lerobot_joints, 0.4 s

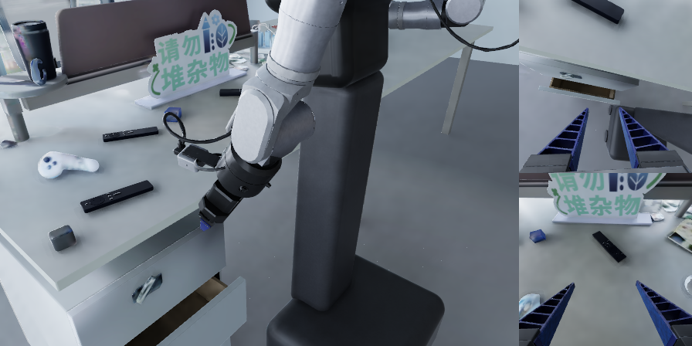R joints 47 -21 14 -144 -7 31 -87, 247 -214 378, 81 14 -57, 16 -99 -2, 103. L joints 72 50 -11 -106 33 -17 72, -24 401 272, 58 0 -81, 19 -97 15, 53. Camera -506 823 754, 55 -66 -51, -76 -65 0
{"right_j1.pos": 47.2, "right_j2.pos": -21.1, "right_j3.pos": 14.0, "right_j4.pos": -143.6, "right_j5.pos": -7.2, "right_j6.pos": 31.5, "right_j7.pos": -86.9, "right_grip.pos": 100, "left_j1.pos": 71.6, "left_j2.pos": 49.6, "left_j3.pos": -10.7, "left_j4.pos": -106.4, "left_j5.pos": 32.7, "left_j6.pos": -16.6, "left_j7.pos": 72.4, "left_grip.pos": 51}

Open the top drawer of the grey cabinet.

{"right_j1.pos": 47.2, "right_j2.pos": -21.1, "right_j3.pos": 14.0, "right_j4.pos": -143.6, "right_j5.pos": -7.2, "right_j6.pos": 31.5, "right_j7.pos": -86.9, "right_grip.pos": 100, "left_j1.pos": 66.2, "left_j2.pos": 50.1, "left_j3.pos": -16.7, "left_j4.pos": -101.8, "left_j5.pos": 38.5, "left_j6.pos": -20.1, "left_j7.pos": 61.5, "left_grip.pos": 51}
